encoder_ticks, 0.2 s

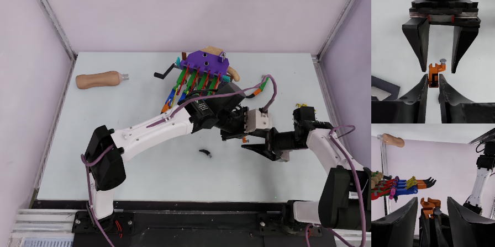R joints -4 77 44 -48 -57 96, 235 -162 162, 16 83 -53, -99 13 -9, 42. L joints -58 110 102 -39 18 33, 238 -140 201, 8 -73 -68, -98 7 -19, 13. Camera -174 18 958, 51 2 -86, 2 -100 -1
1997,2919,2547,1505,1395,3138,42,1394,3304,3213,1607,2254,2425,13

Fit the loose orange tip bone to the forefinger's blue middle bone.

1970,2925,2569,1447,1391,3083,42,1397,3277,3195,1593,2242,2442,0
